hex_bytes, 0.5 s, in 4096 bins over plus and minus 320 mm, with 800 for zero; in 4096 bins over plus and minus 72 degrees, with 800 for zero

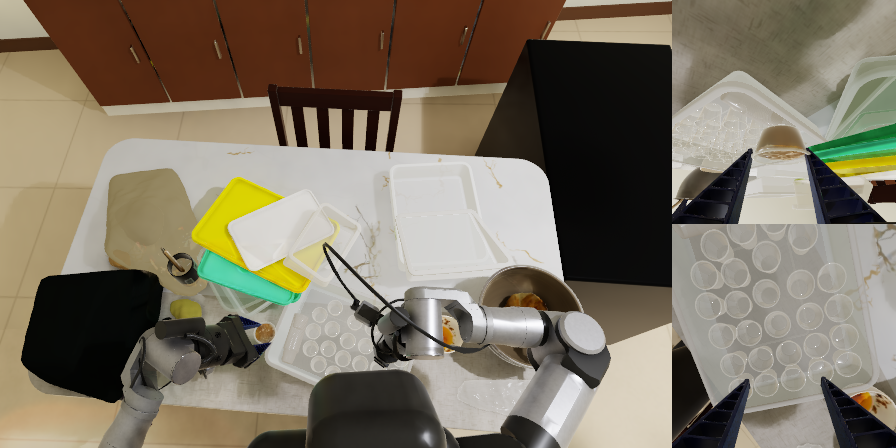R 100 1066 211, -21 97 10, 56 4 83, 67. L -201 1099 236, 46 84 28, -52 0 86, 52. Camera 1215, -2 90 44, 100 2 0

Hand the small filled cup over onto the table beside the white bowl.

92472D84E9269CA4AB58F5CA5EF93A9358069C68A2
